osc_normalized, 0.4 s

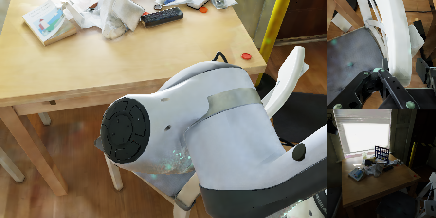R 217 139 125, 12 -56 -82, -96 14 -24, 47. Camera 8 388 651, 53 -34 -77, -54 -84 0

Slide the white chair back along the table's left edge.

[0.005, 0.001, 0.016, -0.014, -0.002, 0.000, 0.99]
